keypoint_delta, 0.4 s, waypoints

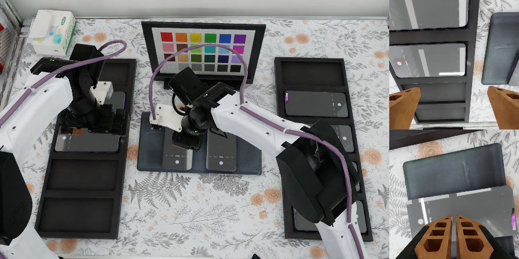R -56 824 357, -41 91 4, 19 4 98, 3. L -239 764 352, 1 100 1, 100 -1 -5, 91. Camera 863, -2 91 42, 100 2 0

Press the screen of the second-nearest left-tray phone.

R498506505501500512500499503 L500500500496500500505500500
